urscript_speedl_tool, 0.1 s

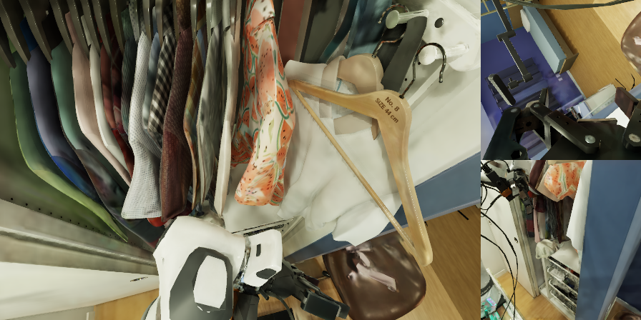R 182 515 -27, 88 39 -28, -24 86 45, 88. Camera 1036, 0 88 48, 100 -1 0

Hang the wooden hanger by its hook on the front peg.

halt
